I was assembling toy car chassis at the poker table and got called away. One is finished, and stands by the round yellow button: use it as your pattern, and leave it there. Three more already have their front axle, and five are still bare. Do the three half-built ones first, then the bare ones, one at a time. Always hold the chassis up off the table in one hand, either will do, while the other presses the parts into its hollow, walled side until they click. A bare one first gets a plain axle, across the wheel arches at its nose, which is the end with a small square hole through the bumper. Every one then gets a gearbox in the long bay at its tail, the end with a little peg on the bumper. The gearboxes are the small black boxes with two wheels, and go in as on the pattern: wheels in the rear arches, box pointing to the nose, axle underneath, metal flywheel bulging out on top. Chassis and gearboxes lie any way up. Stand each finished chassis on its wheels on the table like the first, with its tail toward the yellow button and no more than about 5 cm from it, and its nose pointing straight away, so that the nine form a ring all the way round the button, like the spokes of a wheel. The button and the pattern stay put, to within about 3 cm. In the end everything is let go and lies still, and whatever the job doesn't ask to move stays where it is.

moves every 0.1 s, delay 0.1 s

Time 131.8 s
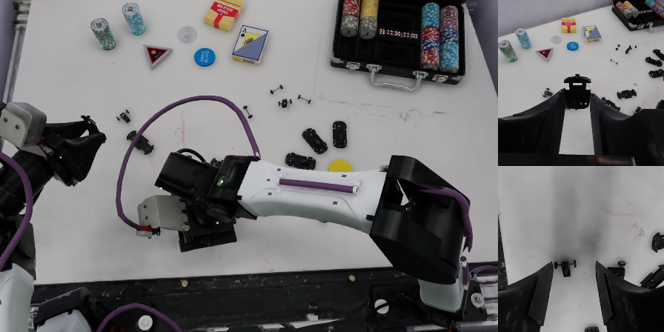C568 R481698296466594494476498597056 L438644325551511585586496449028

R501510493498500498500 L497489500504499502490
R501504494 L498493500
R502502493 L499495500
R503502492498500498500 L499497501
R504502492498500498500
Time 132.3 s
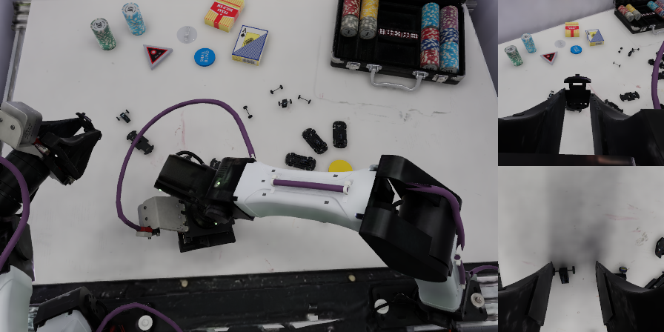C568 R480699297466594494477497597056 L437642325550509586587499450028

R504502492498500498500
R504502492498500498500
R504502493498500498500
R505502495498500498500
R505502497
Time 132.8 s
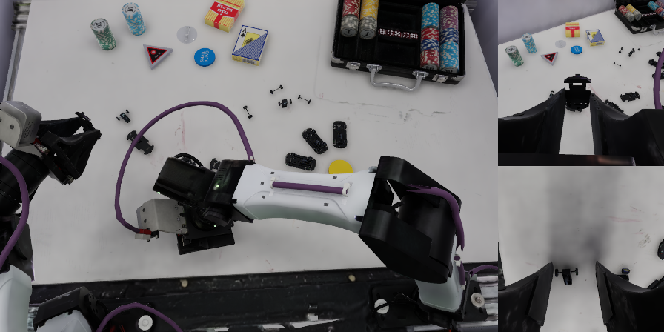C568 R480699295466594494477498597056 L437642325550509586587499450028

R505502497
R504502498
R502501499
hold
hold
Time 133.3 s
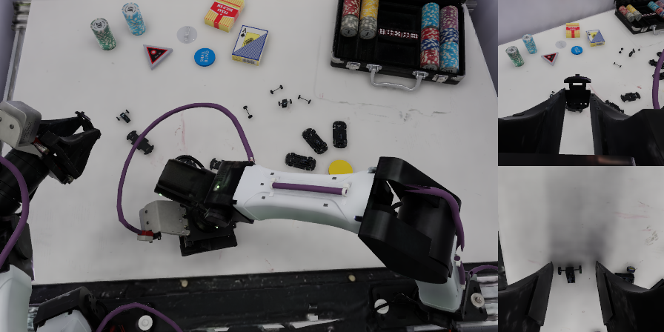C568 R482699295468594493477499597056 L437642325550509586587499450028

hold
R499499500500500500460
R499499500500500500460
R499499501500500500460
R499499501500500500474
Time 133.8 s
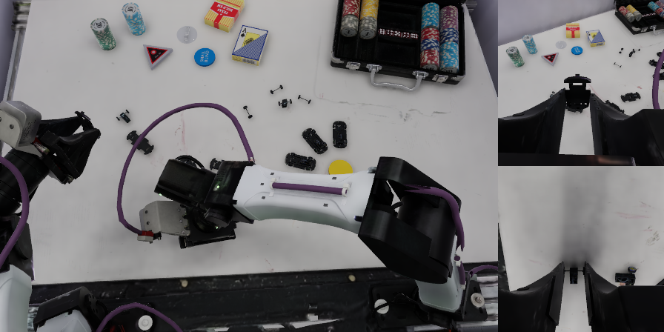C568 R482699295468594492477500597028 L437642325550509586587499450028

R498499501500500501474
R499499501500500501474
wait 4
R497493501501500502490
R496487501501500504490
R496479501501500504490 L508501498500504499490
R497472502501500504490 L516502497500507499490
R504451507500501513490 L537504494501516497490
R511431513499502521490 L556507491502524496490
R524411523498503537490 L577511487502532494490
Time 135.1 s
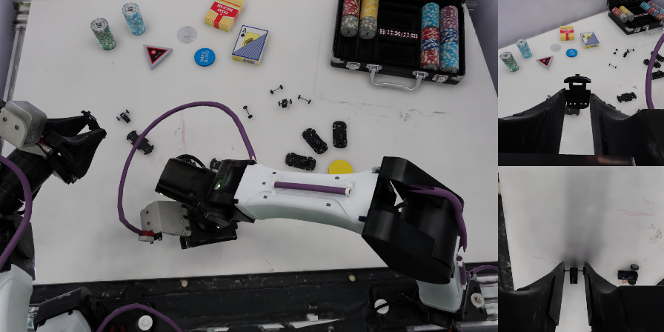C568 R485691295460591490479502598028 L448640324563505577577502436028

R534403531497504548490 L585516484502536492490
R539407534496503557490 L590516483502538491490
R535410534496501562490 L589513483503538491490
R529416530497498564490 L583506483505536491490
R526418526498495564490 L577501483506534491490
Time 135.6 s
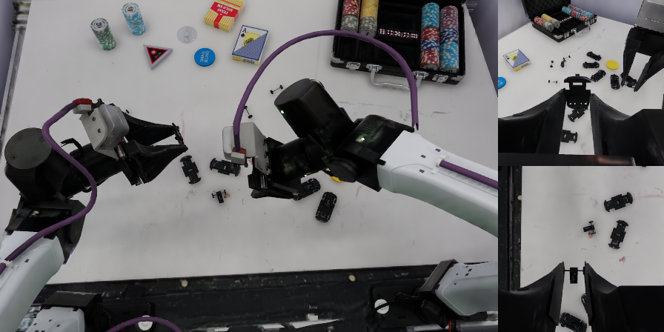C568 R503663311416554495494502600028 L480649321592501540540494408028

R516428516500493554490 L563493484508528491490
R509435509502492544490 L554486488510524491490
R500445501505492533490 L537483490509517493490
R498454499506493525490 L526485492507512494490
R494468499505496517490 L513489493504507496490
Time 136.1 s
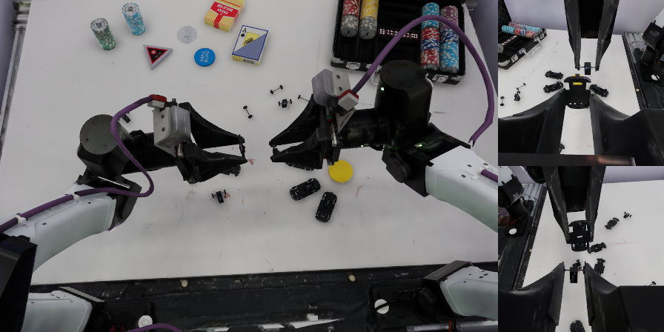C568 R508645317400505492492504600028 L500649318599492510510500401028

R493479501504498511490 L508493494501504497490
R489487500503500507490 L505497495
R487493500502501504490 L504498496
R486497500501501502490 L504500497
R487499502501502502490 L504501497497500500490
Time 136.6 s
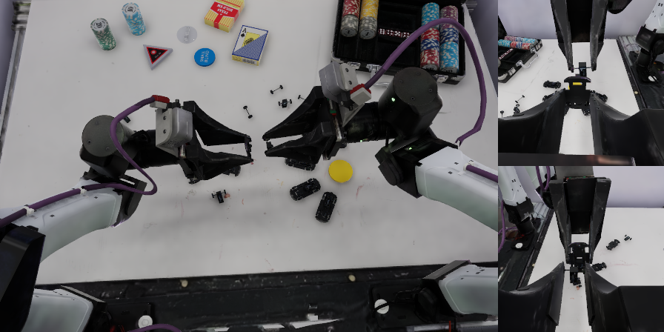C568 R505641315401497487487502599028 L501647317599490506507503400028

R491497506501504502490 L503501498497500500490
R494495508502505502490
R496494508502505502490
R496494508502505502490 L500501502
R496494507502504502490 L500501502
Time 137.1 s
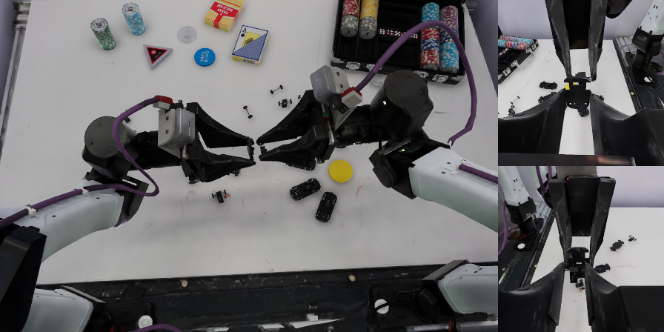C568 R503642315401498487487503599028 L502647316599490505506501400028

R497494507502504502490 L500501502
R497494506502504502490
R498496505502503501490
R498497503
R499498502
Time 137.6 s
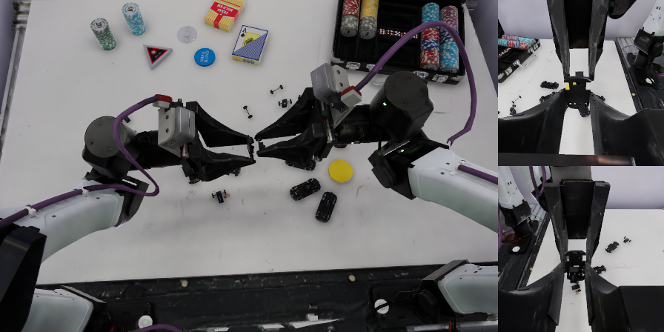C568 R503641317401496491491501600028 L502647317599490507507501400028

R500498501
R500498500
hold
hold
hold
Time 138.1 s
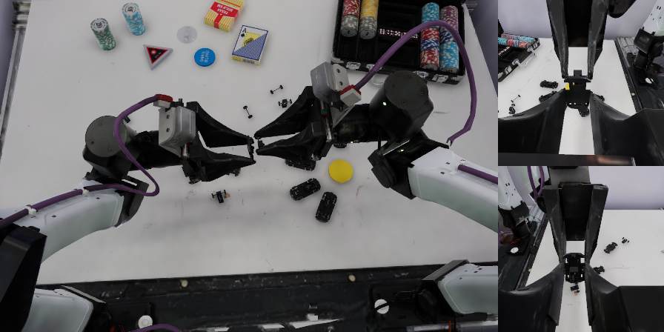C568 R502641317400496491491501600028 L502648317599490507507500400028

hold
hold
R498500499
R496499499
R494499499
R493500500
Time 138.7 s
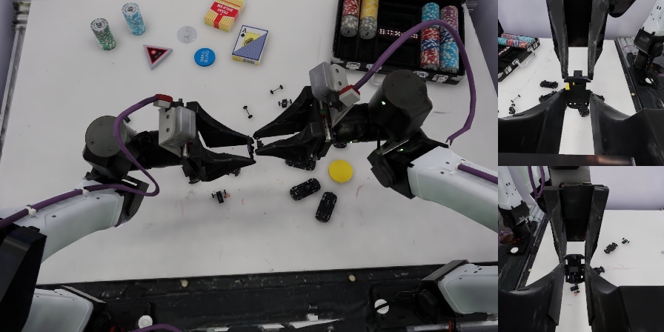C568 R502640316401496490490500599028 L502648317599490507507500400028

R491502501
R489502501
R488501500
R489501500
R490501499
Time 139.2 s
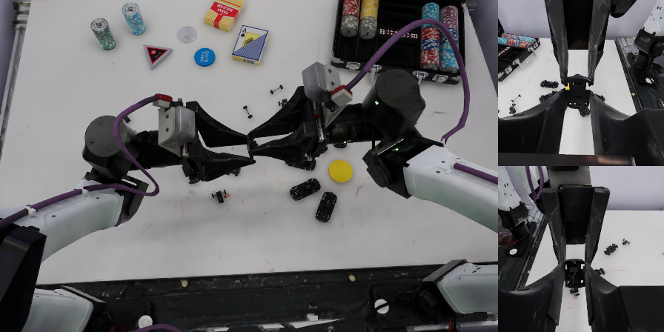C568 R500641317400497491491500600028 L501648317599490507507500400028

R491501498
R492501498 L501500498
R493501498 L502500498
R493501498 L502500498
R493501498 L502500497
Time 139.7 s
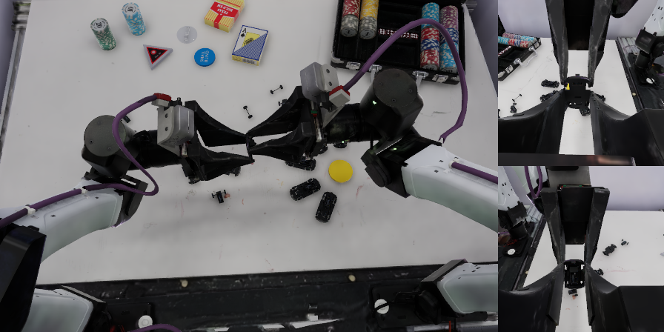C568 R499641317400497491491499600028 L501648317599490508508500400028

R493500498 L502499498
R493500498 L502499498
R494500498 L502499498
R495500498 L501499498
R496500498 L501499498
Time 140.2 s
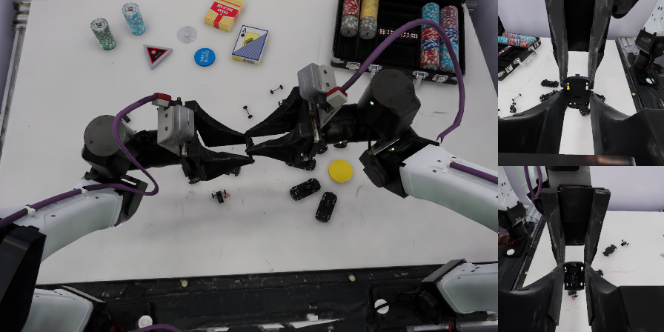C568 R498641317400497491491499600028 L501648317599490508508500400028

R496500498 L502499498
R496500498 L502499498501501500514
R496500498 L501499498501501500510
R496500498 L501499498501501500510
L500499499
R502500503
R502500503
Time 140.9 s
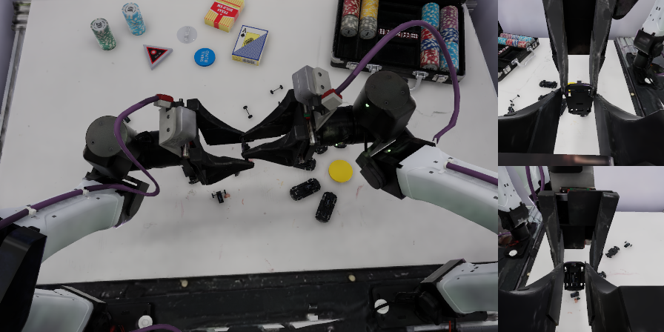C568 R497641316401497490490500599028 L502648316599490507507500400038

R502500502
R501500502
R508500502 L492500499
R516500502500501499490 L486501499
R529506502498503493490 L471496497500499501500
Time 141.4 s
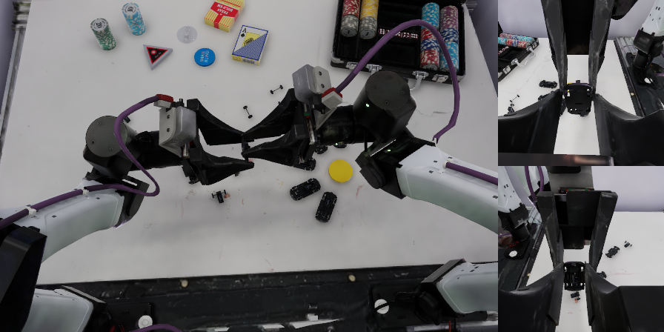C568 R498641317400497491491500600028 L501648316599490506506500400038

R538513498496504487490 L458491495499497502500
R544522493494505480490 L463486492498496503500
R546530490493505475490 L476486490495497504500
R551545489489508466490 L491496491492499505500
R558558489485511459490 L496505497490499505500
